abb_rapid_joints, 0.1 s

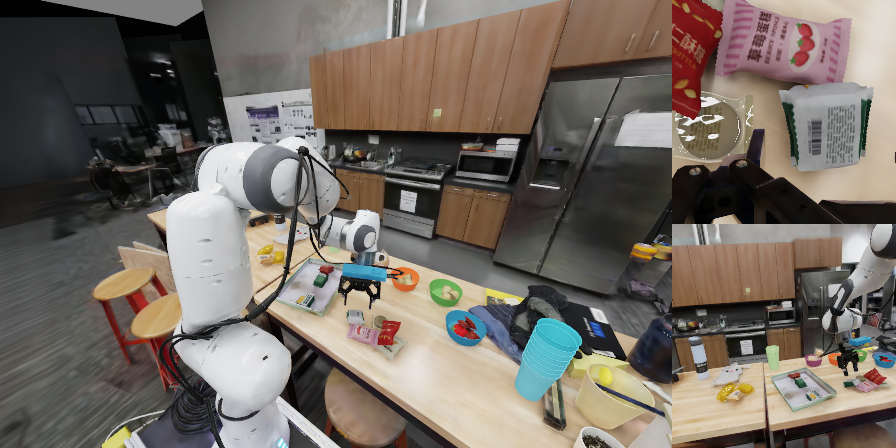R joints 2 6 -8 -136 -4 124 -26, 413 -55 72, -33 -4 -94, -36 93 9, 84. Camera -127 -335 701, 75 49 -44, 52 -85 -5
MoveAbsJ [2.0,5.7,-7.7,-135.8,-3.6,124.2,-25.6], vmax, fine, tool0;
g_MoveTo 84.0;

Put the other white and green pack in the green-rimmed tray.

MoveAbsJ [1.8,11.5,-7.3,-134.9,-2.2,125.4,-26.8], vmax, fine, tool0;
g_MoveTo 84.1;
